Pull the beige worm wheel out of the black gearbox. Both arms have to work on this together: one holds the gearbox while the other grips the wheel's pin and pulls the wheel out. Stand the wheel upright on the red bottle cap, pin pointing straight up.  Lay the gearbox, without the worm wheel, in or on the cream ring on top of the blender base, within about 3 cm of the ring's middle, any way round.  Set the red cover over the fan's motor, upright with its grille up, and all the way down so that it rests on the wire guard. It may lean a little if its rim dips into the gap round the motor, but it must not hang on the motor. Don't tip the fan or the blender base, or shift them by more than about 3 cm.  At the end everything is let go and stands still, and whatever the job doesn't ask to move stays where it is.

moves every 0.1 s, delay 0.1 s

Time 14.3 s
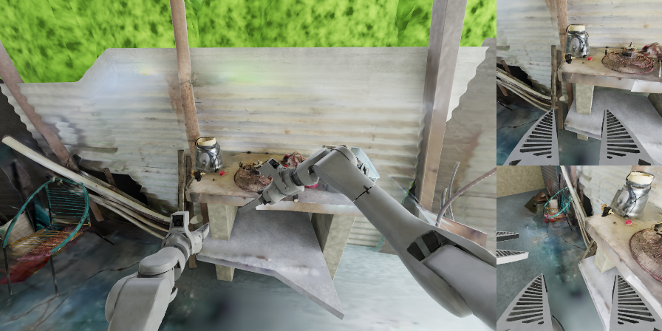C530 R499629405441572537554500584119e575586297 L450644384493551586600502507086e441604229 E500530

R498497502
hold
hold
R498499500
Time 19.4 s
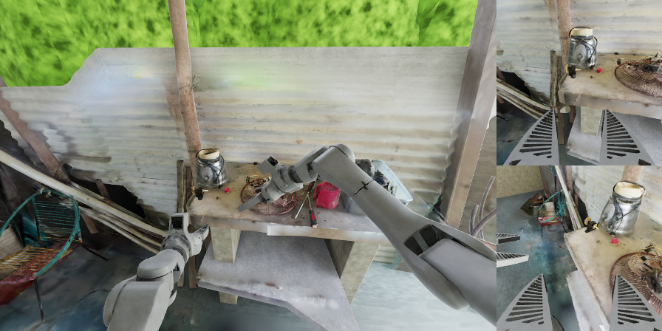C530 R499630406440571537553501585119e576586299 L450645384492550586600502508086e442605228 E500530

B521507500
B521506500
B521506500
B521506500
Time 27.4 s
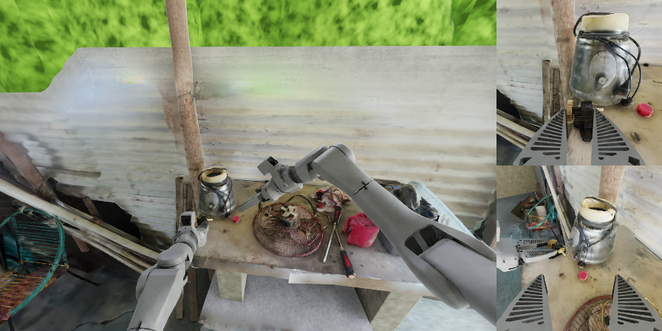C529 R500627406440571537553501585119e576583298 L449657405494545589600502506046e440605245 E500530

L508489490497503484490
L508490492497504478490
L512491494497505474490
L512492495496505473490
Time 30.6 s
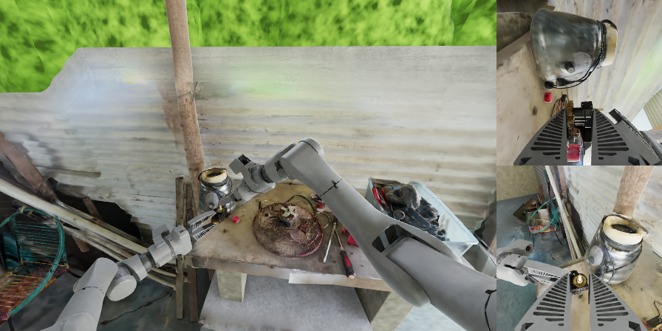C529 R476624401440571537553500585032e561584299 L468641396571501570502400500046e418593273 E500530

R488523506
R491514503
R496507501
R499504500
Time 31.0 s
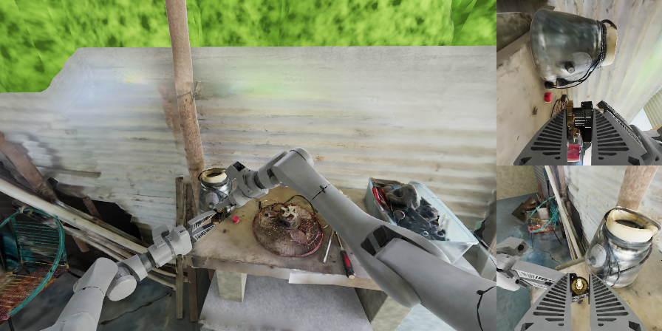C529 R472630403440571537553500585032e558584299 L468641396571501570502400500046e418593273 E500530

hold
hold
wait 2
R500501499500500499469
R500501499500500499469
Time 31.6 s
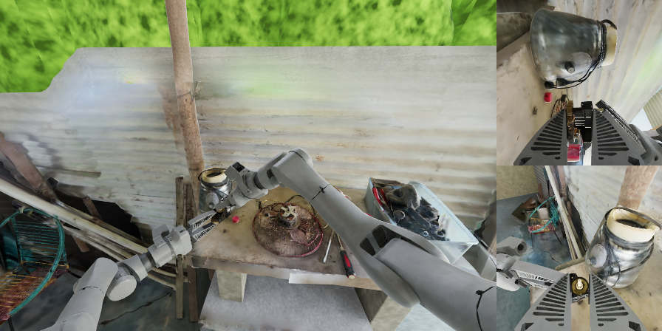C529 R472631403440571537553500585013e558584299 L468641396571501570502400500046e418593273 E500530

R500501499500500500487
R500500500
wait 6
R499496500
R499493500
R500488500
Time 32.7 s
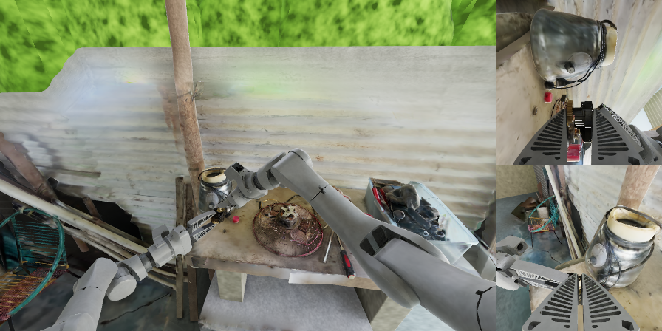C529 R472630403441571537553500585005e558584299 L468641396571501570502400500045e418593273 E500530

R500483500
R500477501
R500472501
R501481502
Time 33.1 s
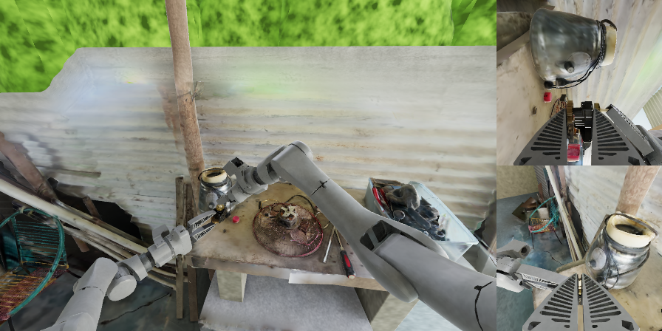C529 R472623402441572537553500585005e558583301 L468641396571501570501400500045e418593273 E500530

R500491502
R500497501
R501498500
R501498500
R500498500
hold
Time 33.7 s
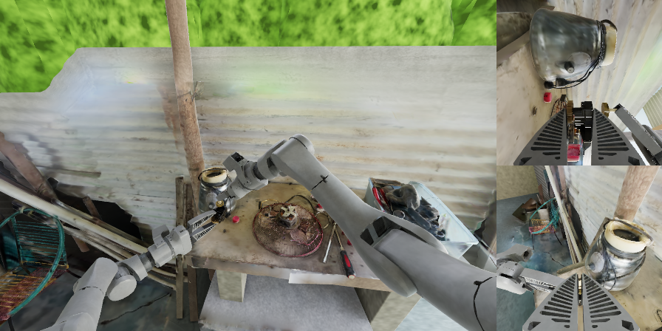C529 R472621402441571537553500585005e558581302 L468641396571501570502400500045e418593273 E500530

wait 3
R505500506
R510500512
R523502527
R531504537
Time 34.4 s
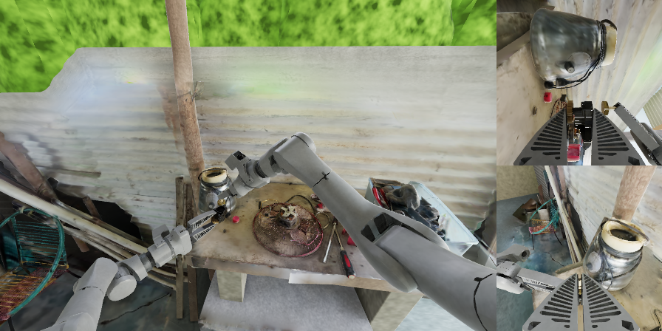C529 R476621407440571536552501585005e559580304 L468641396571501570502400500045e418593273 E500530

R529521534
R522538525
R513557512
R507568505
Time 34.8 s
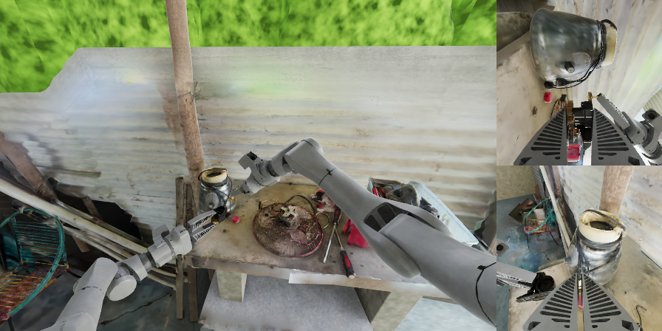C529 R485633418440571538553500585005e560577306 L468641396571501570502400500045e418593273 E500530

R502561499
R500548498
R499531498
R500521497
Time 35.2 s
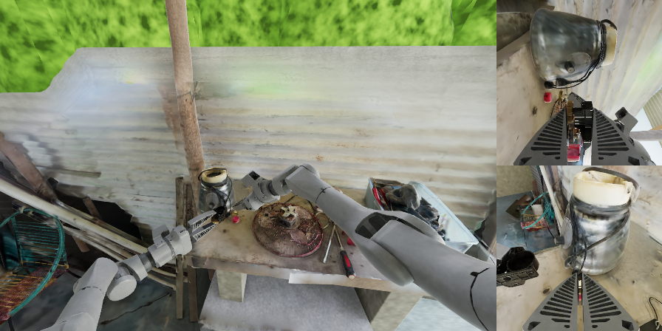C529 R485651419440571537553500585005e557579304 L468641396571501570502400500045e418593273 E500530

R500511498
R500507498
R500505498
R500505498
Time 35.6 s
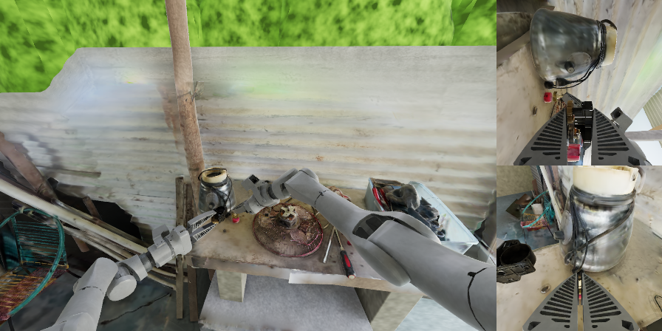C529 R485653419440571537553500585005e556579304 L468641396571501570502400500045e418593273 E500530

R500505498
R500504498
R500502499
hold
hold
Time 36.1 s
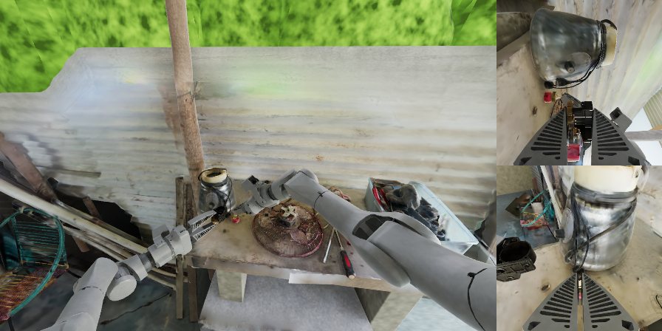C529 R485654418441571537553500585005e556579304 L468641396571501570502400500045e418593273 E500530

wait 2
R500502500
R500503500
R500502500500500500521
R500500500500500500521
R502494499500500500522
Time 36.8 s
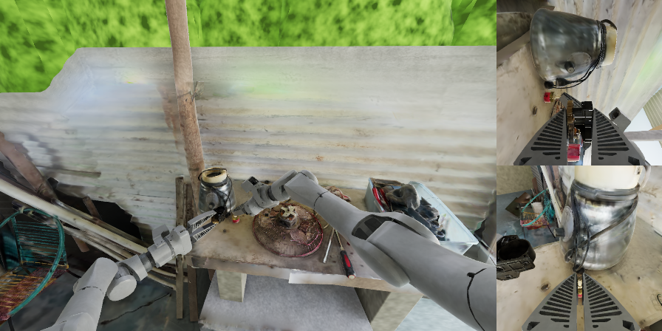C529 R485655418440571537553500585021e556579304 L468641396571501570502400500045e418593273 E500530

R503488498500500500509
R513475495499500499507
R521463492499499499500
R539460492498497496515 L500499501500500501490
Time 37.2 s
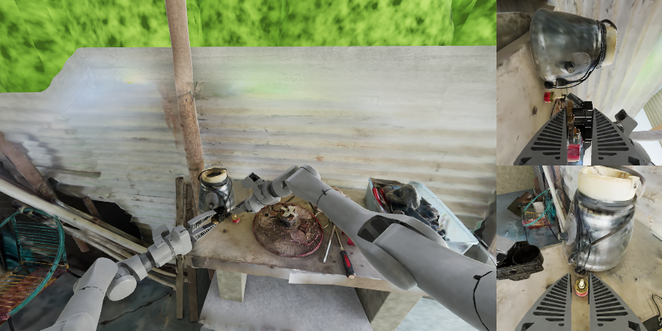C529 R488645416441572536551500586031e562579304 L468641396571501570502400500045e418593273 E500530

R552464492497496493514 L499499501
R561462496498495491522 L497491504502501507490
R562461496498494491516 L495484508503502513490
R564465496498495491522 L493472512504504520490
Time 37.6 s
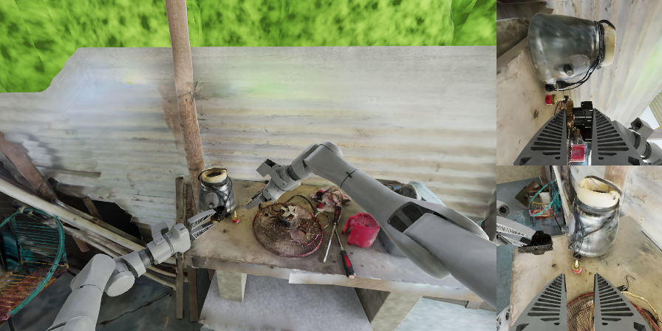C529 R508633410446580527544500590057e576574307 L467639398571508570513401498045e418593272 E500530

R564468496499495491515 L492467514504505524490e491497495
R566476494498495491521 L490462516506505526490e486493501
R567480493498494491515e541468502 L488466515506505528490
R568486492498494491520e540468499 L490466515506505528490
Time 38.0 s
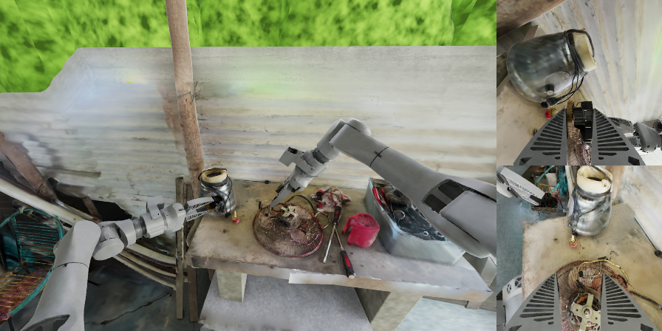C529 R532626405454587518535499594083e590565309 L462628404569530566547412491045e415591272 E500530

R573485495499495491514 L491466517506506529490
R571488493499495492519 L491469517506506529490e482478522
R570492490498495492514 L490469518506505528490e477472522
R570495489498495492516e530468493 L489471517506505528490
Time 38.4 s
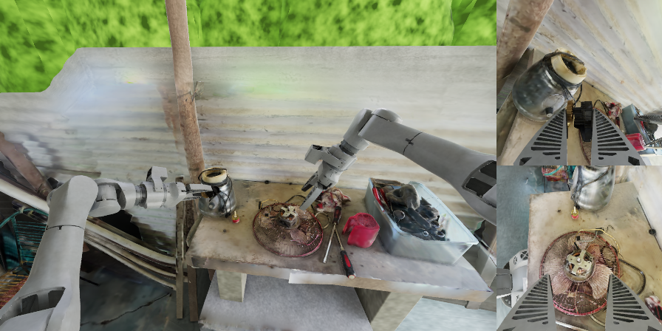C529 R559625400464593511526499597106e602555307 L460618410557552564577439481045e410584279 E500530

R569491492499496492511 L488473516506505529490
R569488496500496493509 L490473516506505528490
R566492493499496494505 L488473517506505528490
R565493495500497495500 L489474516506504525490
